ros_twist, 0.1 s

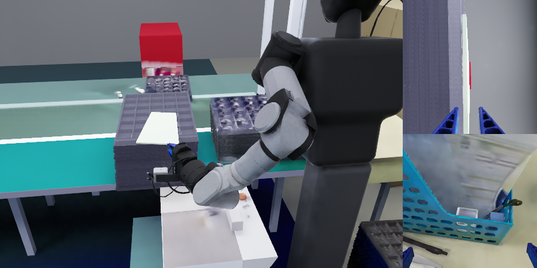R 444 -334 235, 79 19 -58, 26 -97 4, 103. L 19 542 238, 90 44 1, -1 -1 100, 21. Camera -939 559 813, 87 -11 -48, -13 -99 0

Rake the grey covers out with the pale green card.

right_twist: {linear: {x: 0.000, y: 0.000, z: 0.000}, angular: {x: 0.00, y: 0.00, z: 0.00}}
right_gripper: {position: 0.103}
left_twist: {linear: {x: 0.073, y: -0.004, z: 0.044}, angular: {x: -0.01, y: -0.03, z: -0.02}}
left_gripper: {position: 0.022}
